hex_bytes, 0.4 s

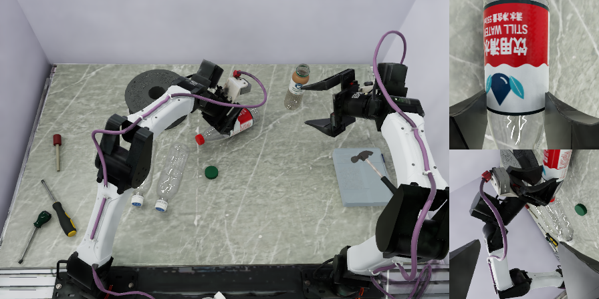R 227 704 557, -61 55 57, 22 81 -54, 87. L 25 897 628, 57 79 24, 57 -17 -80, 54. Camera 948, 2 86 52, 100 -2 0

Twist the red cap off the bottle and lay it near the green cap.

63A82C7DA8358B45B418B7C18D973E90D817480892
